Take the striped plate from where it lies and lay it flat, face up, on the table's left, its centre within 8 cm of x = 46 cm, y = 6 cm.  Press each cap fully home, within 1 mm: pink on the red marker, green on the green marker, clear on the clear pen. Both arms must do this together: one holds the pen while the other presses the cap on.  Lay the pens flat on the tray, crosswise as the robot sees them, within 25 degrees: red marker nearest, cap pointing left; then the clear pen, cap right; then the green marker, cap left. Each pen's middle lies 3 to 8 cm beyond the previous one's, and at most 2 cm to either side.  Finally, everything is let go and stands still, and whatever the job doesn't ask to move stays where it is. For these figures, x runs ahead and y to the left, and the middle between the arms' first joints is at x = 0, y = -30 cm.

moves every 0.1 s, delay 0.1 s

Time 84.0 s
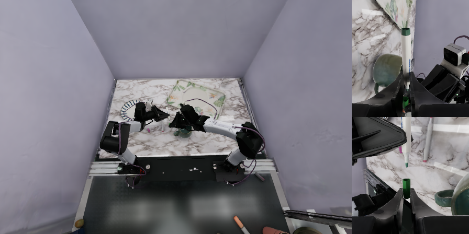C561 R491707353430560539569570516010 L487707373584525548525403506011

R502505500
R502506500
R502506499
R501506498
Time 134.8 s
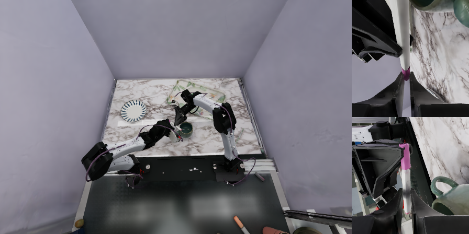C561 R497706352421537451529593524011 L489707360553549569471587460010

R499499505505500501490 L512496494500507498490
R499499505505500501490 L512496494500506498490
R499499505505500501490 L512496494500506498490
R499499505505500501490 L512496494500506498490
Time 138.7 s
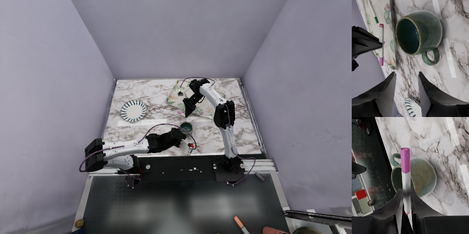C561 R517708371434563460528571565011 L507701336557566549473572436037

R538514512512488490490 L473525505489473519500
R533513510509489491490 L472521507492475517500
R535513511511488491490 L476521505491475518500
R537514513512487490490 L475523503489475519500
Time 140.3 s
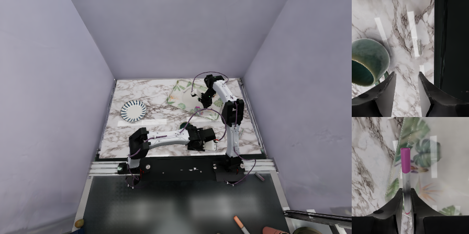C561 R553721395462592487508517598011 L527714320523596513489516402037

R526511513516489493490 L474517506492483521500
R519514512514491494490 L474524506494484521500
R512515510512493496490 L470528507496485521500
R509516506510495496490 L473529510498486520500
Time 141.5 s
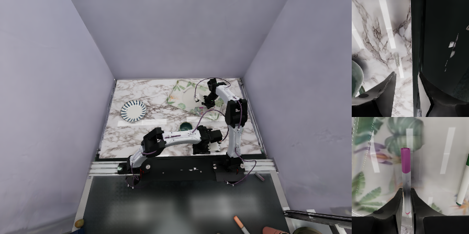C561 R561732403468595502496497600011 L531722314511599494501494400037

R504517491494500498490 L475507516507496512500
R503518491494500498490 L482505509506499509500
R502517492494500498490 L490503504505501505500
R502514493495500498490 L497500502503501501500
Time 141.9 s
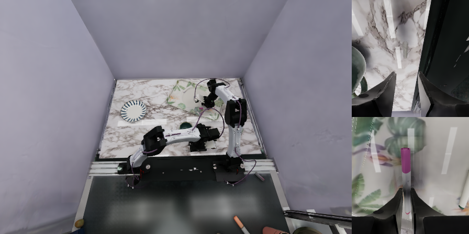C561 R561734402469595500496498600011 L525724318501600498506498400037

R503513492495500498490 L502499501
R503511493496500498490 L503498499
R503508493496500498490 L504498499
R503508493496500498490 L504498498
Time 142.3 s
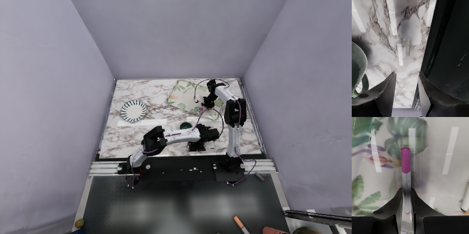C561 R561735402469595500496499600011 L523725319499600500507500400037

R503508493496500498490 L503498499
R503508493496500498490 L502498499
R502507493496500498490 L502498500
R502504494497500499490 L502498500
R501503494 L502498500
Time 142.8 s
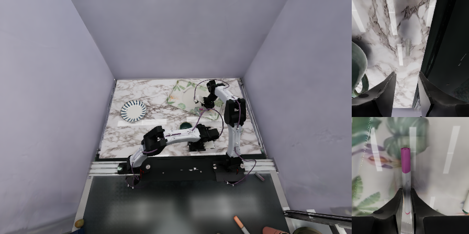C561 R562737402470595499496500600011 L523725319499600500507500400037

R501503496 L502498500
R500503496 L502498500
R500503496 L502497500
R501503496 L501497500
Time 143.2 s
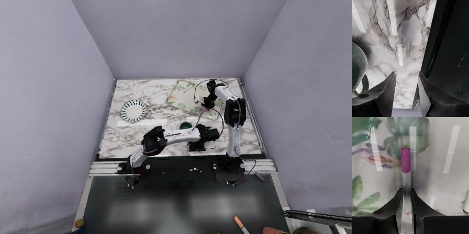C561 R562737402470595499496500600011 L524725319500600500507500400037

R501503496 L501497500
R501503496 L501497500
R500503496 L501497500
R500503496 L501498500
R500503496 L501497500
R500503497 L501498500
R500503497 L501498500
R500502497
R500502497
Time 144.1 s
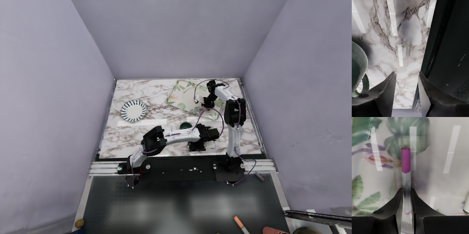C561 R562737402470595498496500600011 L524724319500600501507501400037

R500502497
R500501498
R500500500
R500500500499500500515
R500500500499500500515
R500500500499500500514
R500499505
R500499506
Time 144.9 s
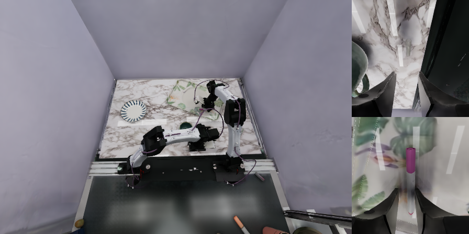C561 R562737400470595496496503600025 L524724319500600500506500400037

R499499506
R499499506
R499497506503500500513
R500494507503500500513
R500488508505500500510
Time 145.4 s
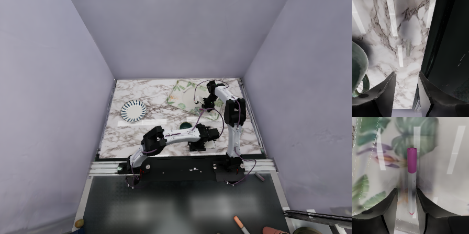C561 R562737399470595494496505600033 L524724319501600500506500400037

R501482511508500501500
R501470513511501501500
R502458513514501501500
R502448514517501502500
R502438516520501502500
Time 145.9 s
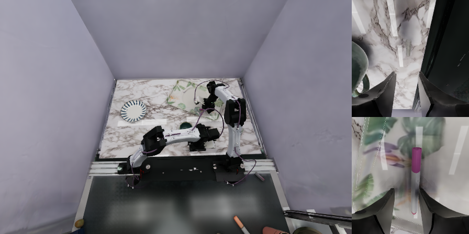C561 R562736397470595493496506600038 L524724319501600500506500400037

R506435515518509502500
R510439512515516501500
R516451504511523500500
R520462498508527499500
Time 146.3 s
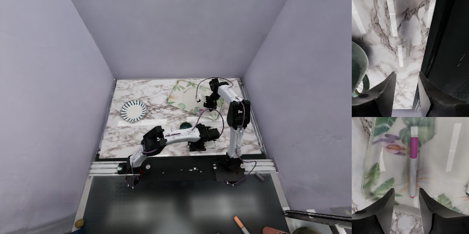C561 R565727397470595501505501600038 L524724319501600500506500400037

R522467495507529499500
R521467498508529499500
R521466502510529499500
R521466504511530498500
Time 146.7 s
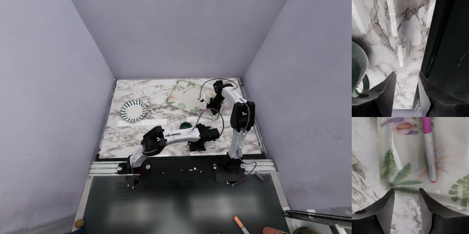C561 R571727388474596498527509596038 L524724319501600500506500400037

R521468505512530498500
R521469505512530498500
R521470505512530498500
R522471506512530498500
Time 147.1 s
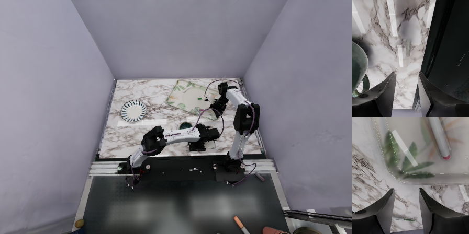C561 R578726382478597500552512585038 L524724319501600500506500400037

R522472505511530497500
R522473505511529497500
R522473504511529496500
R523474504511529496500
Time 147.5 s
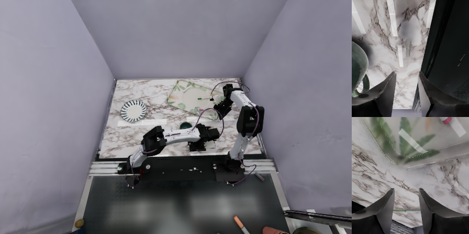C561 R584725377481598501573513568038 L524724319501600500506500400037

R524474504511529496500
R525475504511530495500
R525476503511530495500
R524477502510529495500
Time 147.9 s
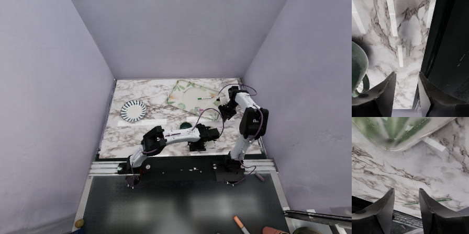C561 R591724370485599501590513542038 L524724319501600500506500400037

R525477502510529494500
R526478502510529494500
R526479500509529494500
R526479499509529494500
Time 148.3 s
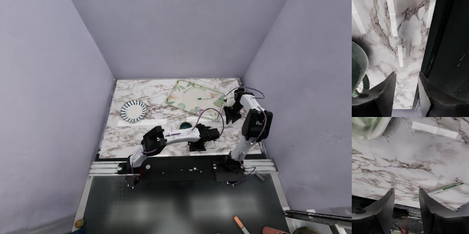C561 R597724366488599500597512520038 L524724319501600500506500400037

R526479498508529493500
R526479497507528493500
R527480496507528492500
R528480495506528492500
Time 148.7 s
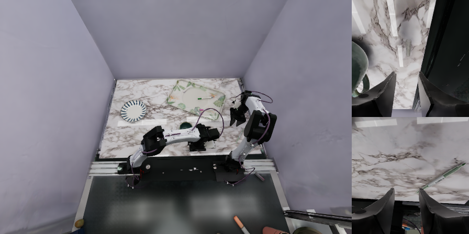C561 R603724361491600499599509493038 L524724319501600500506500400037

R528482494506528492500
R528482494506528492500
R528484493505528491500
R527485495505526491500
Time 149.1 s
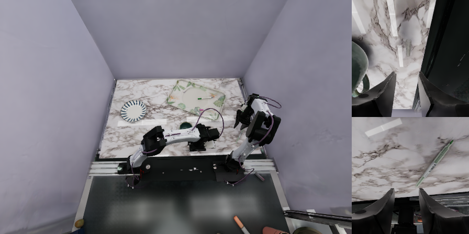C561 R610724355492600496594506467038 L524724319501600500506500400037

R522484500506520491500
R519488503507515491500
R517490505508510491500
R516492506509508491500
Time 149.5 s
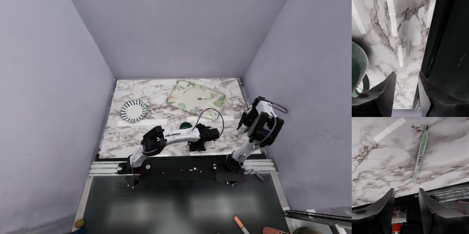C561 R614724350493599493586502449038 L524724319501600500506500400037

R517492509510506491500
R519491511510506491500
R520491513511505490500
R520492513511505490500
